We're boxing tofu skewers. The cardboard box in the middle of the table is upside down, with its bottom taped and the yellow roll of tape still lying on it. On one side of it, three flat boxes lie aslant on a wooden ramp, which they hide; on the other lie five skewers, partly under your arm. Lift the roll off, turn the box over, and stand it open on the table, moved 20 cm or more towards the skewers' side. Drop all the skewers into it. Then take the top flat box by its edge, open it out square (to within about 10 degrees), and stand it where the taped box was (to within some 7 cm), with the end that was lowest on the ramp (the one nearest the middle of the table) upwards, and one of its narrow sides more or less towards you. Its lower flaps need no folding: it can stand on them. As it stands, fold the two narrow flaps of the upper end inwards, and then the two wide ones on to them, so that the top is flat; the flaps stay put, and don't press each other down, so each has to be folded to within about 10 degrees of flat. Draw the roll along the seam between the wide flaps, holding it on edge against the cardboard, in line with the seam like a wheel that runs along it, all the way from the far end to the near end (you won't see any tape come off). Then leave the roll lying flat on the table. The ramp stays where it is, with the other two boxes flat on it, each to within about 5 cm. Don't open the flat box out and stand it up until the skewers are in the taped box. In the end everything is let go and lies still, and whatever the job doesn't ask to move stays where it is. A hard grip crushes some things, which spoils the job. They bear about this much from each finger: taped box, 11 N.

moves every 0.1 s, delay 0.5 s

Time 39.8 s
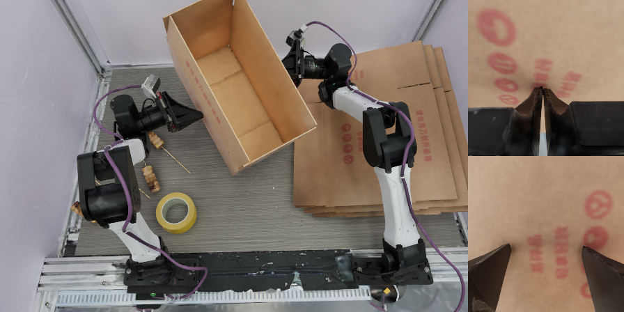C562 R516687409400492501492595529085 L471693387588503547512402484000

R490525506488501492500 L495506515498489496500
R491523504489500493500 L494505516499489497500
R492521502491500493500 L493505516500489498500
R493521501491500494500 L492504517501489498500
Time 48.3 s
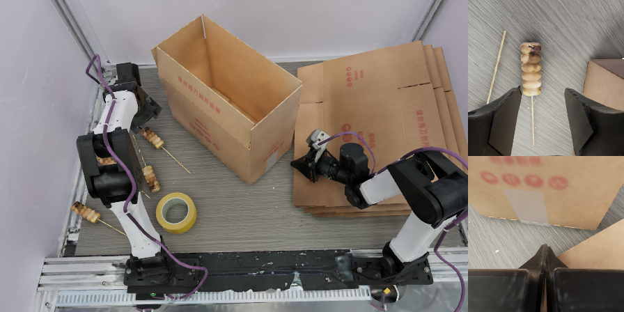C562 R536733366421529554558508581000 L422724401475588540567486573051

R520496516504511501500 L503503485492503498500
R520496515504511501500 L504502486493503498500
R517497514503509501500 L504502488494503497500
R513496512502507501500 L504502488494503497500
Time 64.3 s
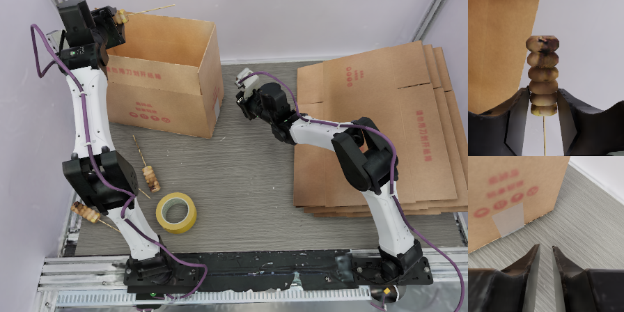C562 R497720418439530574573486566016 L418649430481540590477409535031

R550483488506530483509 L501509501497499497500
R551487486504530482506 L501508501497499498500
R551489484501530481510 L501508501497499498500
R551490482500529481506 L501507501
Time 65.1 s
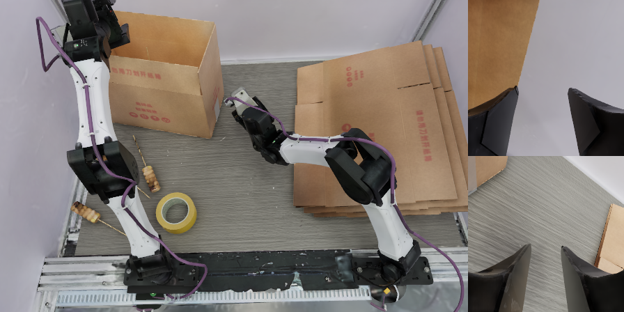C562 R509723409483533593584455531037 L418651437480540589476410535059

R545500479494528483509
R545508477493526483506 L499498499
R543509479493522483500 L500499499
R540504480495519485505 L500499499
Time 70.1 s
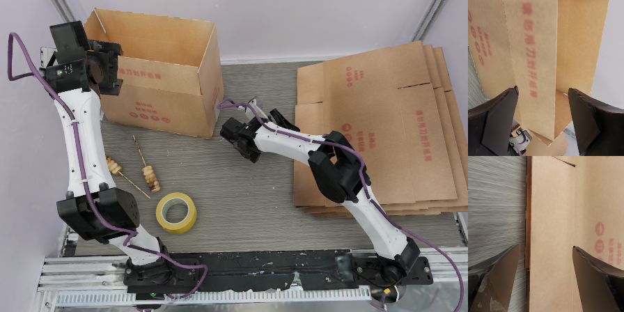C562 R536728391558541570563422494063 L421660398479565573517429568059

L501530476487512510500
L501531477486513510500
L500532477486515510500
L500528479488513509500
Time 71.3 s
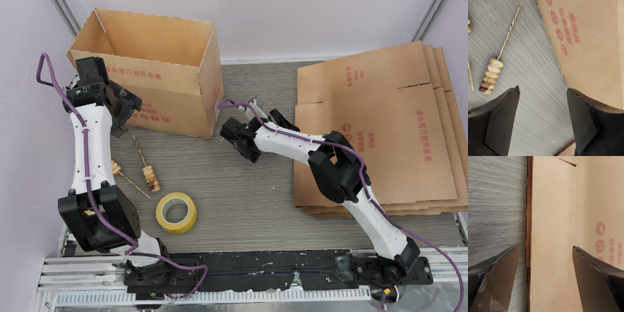C562 R535728391558542570563422494063 L422692381481584550554467577056

L502529482489515505500
L502532480487517504500
L501532481488517504500
L501531482488516503500
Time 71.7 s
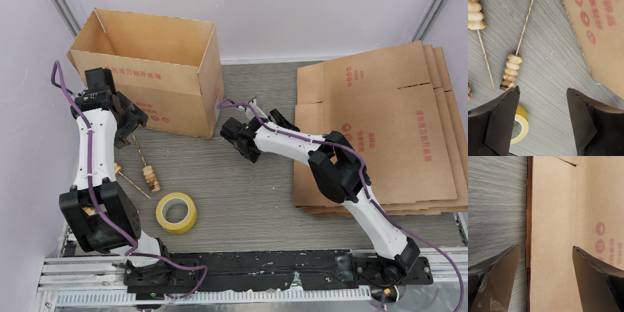C562 R535728391558542570563422494063 L422701376482589543565478572056

L502530483488515502500
L502526486489513501500
L502525487490512501500
L503524487490511500500
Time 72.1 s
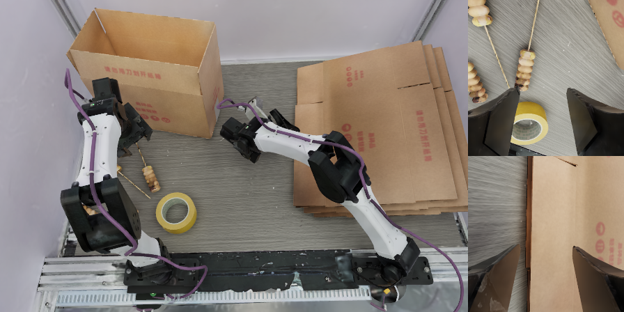C562 R535728391558542570563422494063 L423710371484592536575488565056

L503521488491509500500
L503517490492508499500
L503516490493507499500
L504516489492507499500
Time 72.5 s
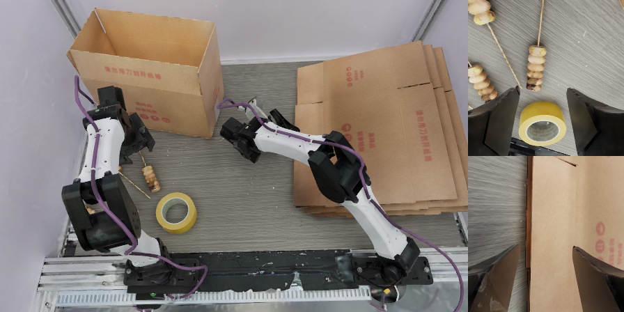C562 R535728391558542570563422494063 L423716368485594532582494557056

L504516488492506499500
L504516489492506499500
L504514490493505498500
L503511491493504498500
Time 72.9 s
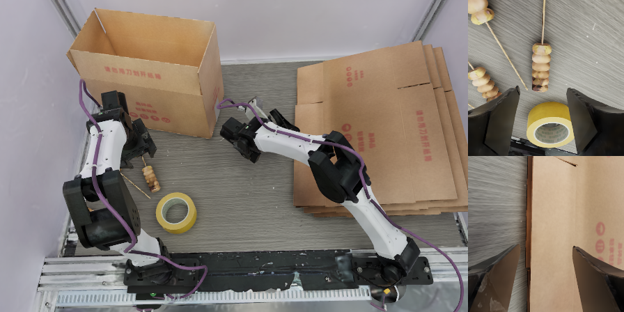C562 R535728391558542570563422494063 L422721366486595528586498551056

L503509492494503498500
L503508492494503498500
L503507492494502498500
L503507492494502498500
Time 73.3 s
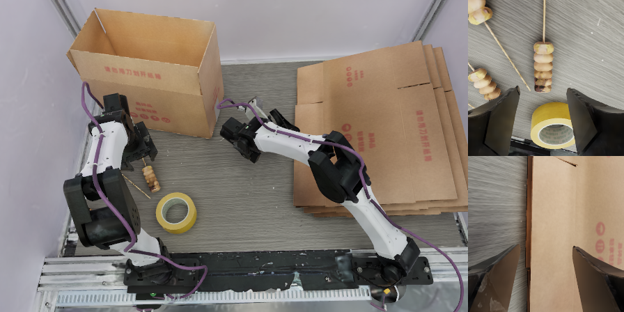C562 R535728391558542570563422494063 L423723365486595527588499547056

L503507492495502498500
L503504493496501498500
L503501494497501499500
L503501495
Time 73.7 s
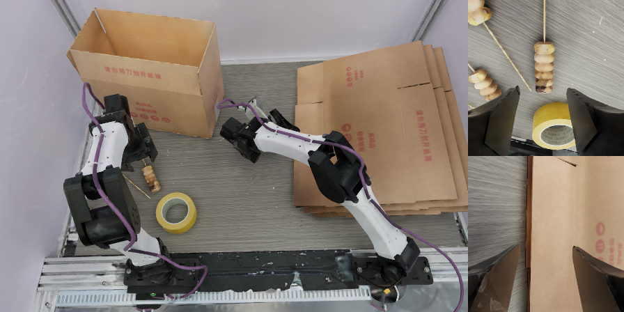C562 R535728391558542570563423494063 L423724364487596526589500546056

L501500497
hold
hold
hold
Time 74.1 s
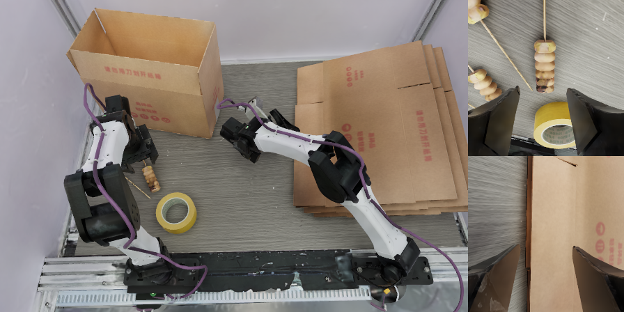C562 R535728391558542570563423494063 L423725364488596524589500545056

hold
hold
L501506501
L501513500
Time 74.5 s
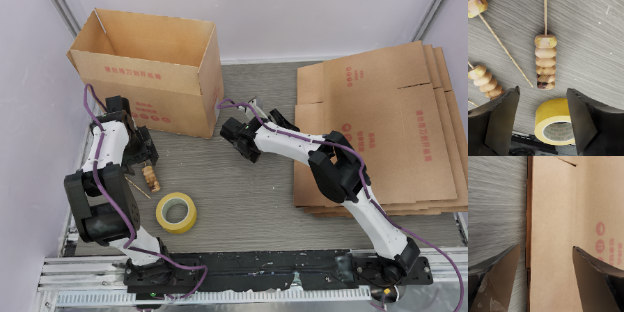C562 R535728391558542570563423494063 L423726362488597521590501544056

L502525499501499500500
L502533498
L501529501502498500500
L500524506504498501500
L498518511505498501500
L498517510505498501500
L498516508504497501500
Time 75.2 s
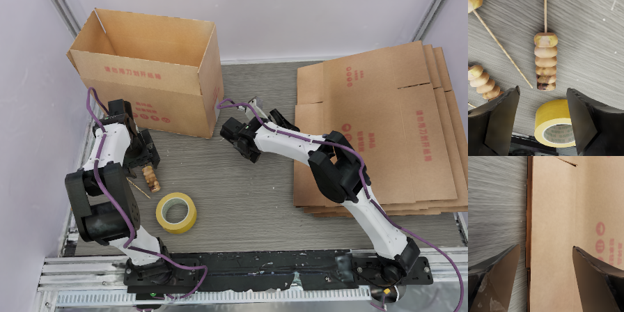C562 R535728391558542570563423494063 L424728361489597520590501544056

L498512506504497501500
L498509506504497501500
L498509507504497501500
L499510506503497501500
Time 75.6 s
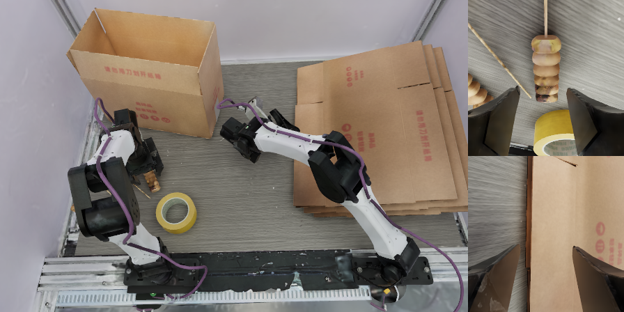C562 R535728391558542570563423494063 L425737359489598518590502544056

L499509504503497501500
L499508504502498501500
L498506504503498501500
L498505505503498501500
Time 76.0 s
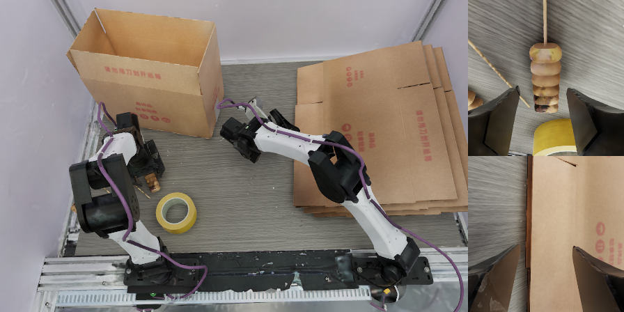C562 R535728391558542570563423494063 L425741360489597520590501544056

L498503504502498501500
L498502503502498500500
L498502503502498500500
L498501503502498501460
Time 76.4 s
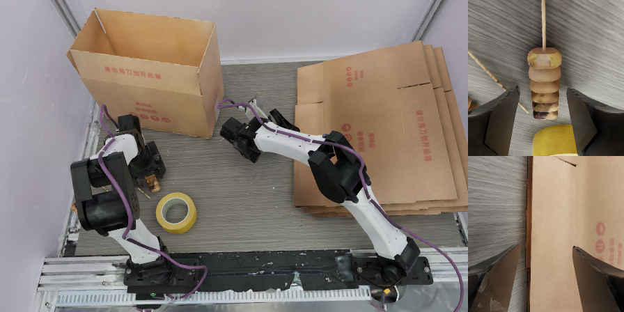C562 R535728391558542570563423494063 L425744360489597520590501544056

L499501503502498500460
L500501501501498500467
L499500500501498500481
L500500500501498500481
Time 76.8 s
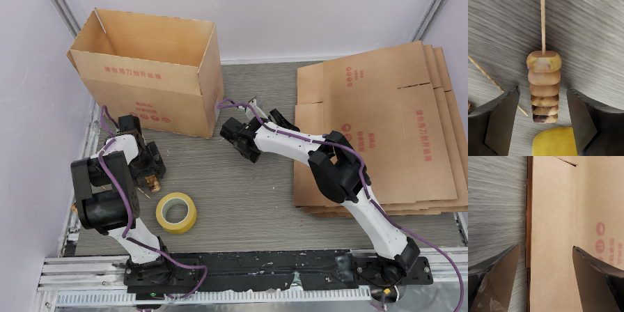C562 R535728391558542570563423494063 L425744360489597520590501544056

L500500500501499500481
L500500500
hold
hold
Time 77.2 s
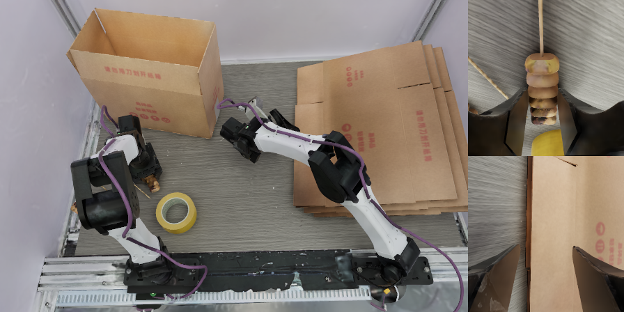C562 R535728391558542570563423494063 L425745361489597521590501544031

hold
L500495498
L499489495
L497473490501500501490
L496458485502501502490
L493438485508502504490
L491427486512504507490
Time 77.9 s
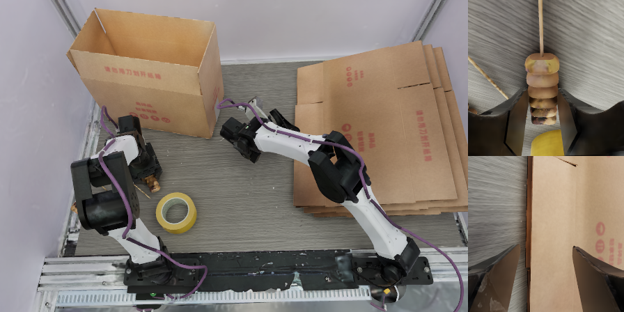C562 R535728391558542570563423494063 L424745361488597522589501545031

L490420489516506509490
L490418492517508511490
L489416495519508512490
L488416496520509512490
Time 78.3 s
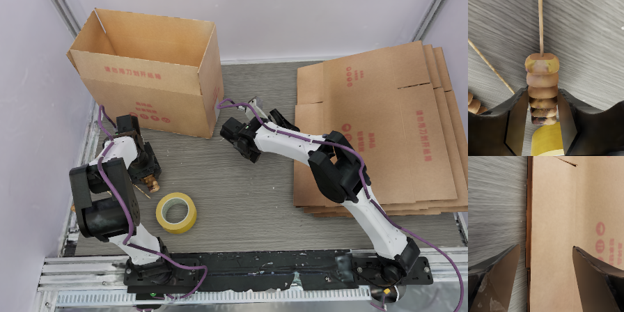C562 R535728391558542570563423494063 L425739359488596524589500546031

L488417500520508512490
L489418504519508512490
L492422517518508511490
L494425526516508510490
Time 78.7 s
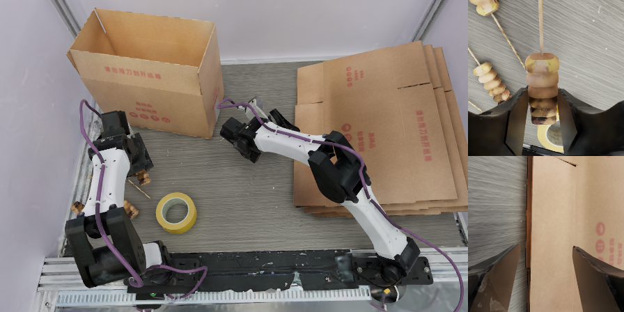C562 R535728391558542570563423494063 L423720357483590540590497544031

L495427534516508509490
L496428540515508508490
L497430542515508508490
L499428544517508508490
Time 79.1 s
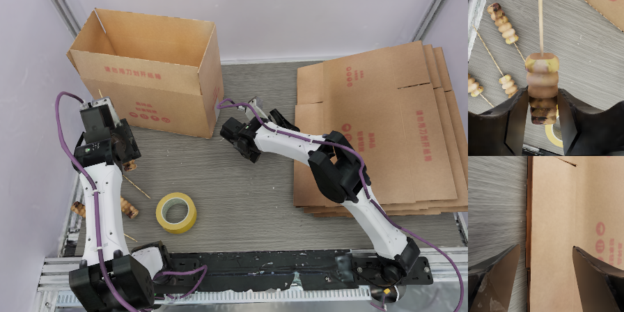C562 R535728391558542570563423494063 L420694359476574563592498538031

L502429547517508508490
L504430551518507509490
L506439551516506508490
L507450548514505507490
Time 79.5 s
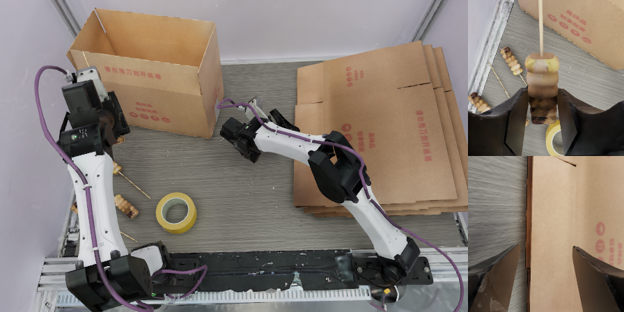C562 R535728391558542570563423494063 L417674369474562574594498534031

L505457543512503507490
L502464530510501506490
L503463531511501506490
L503463533512501506490
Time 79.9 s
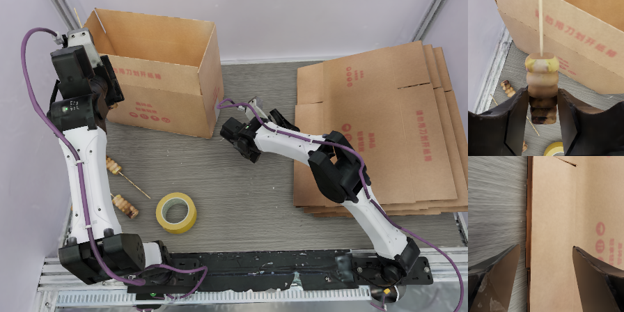C562 R535728391558542570563423494063 L418657384476550583596497529031

L505459541513501506490
L504465533511501505490
L504472534510500505490
L504477534510500505490
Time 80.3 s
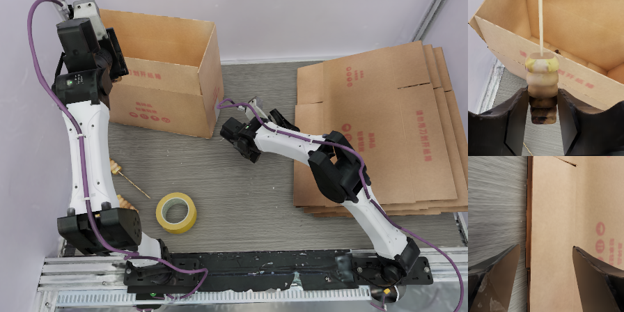C562 R535728391558542570563423494063 L421650397479544587597498525031

L506476541511500505490
L507481546511501505490
L507486547511500504490
L506487543511500504490
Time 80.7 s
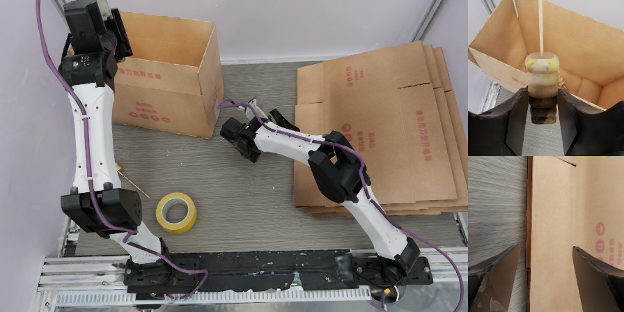C562 R535728391558542570563423494063 L423646408480538590597498523031

L505485536511500504490
L504480530511500504490
L501475519510499504521
L499471510510499503521
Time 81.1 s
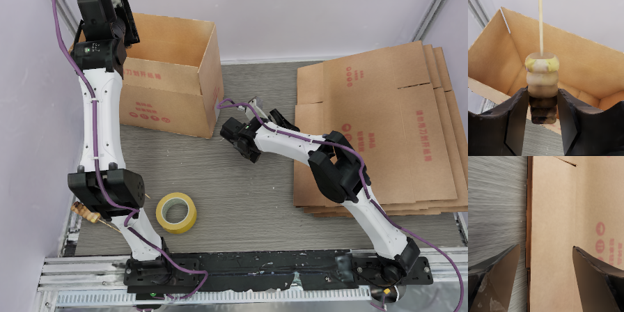C562 R535728391558542570563423494063 L426646420480534592598499521031

L498472503508499503519
L498474501507499503500
L498475500507499503500
L498477500506500503500
